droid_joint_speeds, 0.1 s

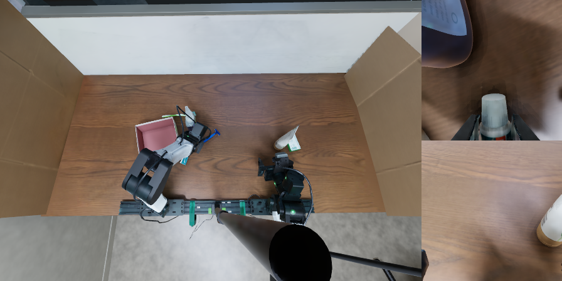R joints -4 2 9 -36 -10 -8, 204 -239 125, 86 10 -50, 13 -99 3, 92. L joints -30 102 50 -20 -15 1, 321 124 21, 38 9 -92, -41 -88 -25, 24. Camera 28 31 907, 32 0 -95, -1 -100 0

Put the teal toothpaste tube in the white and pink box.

[0.00, 0.00, 0.00, 0.00, 0.00, 0.00, 0.01, 0.00, 0.00, 0.00, 0.00, 0.00, 0.00, 1.00]
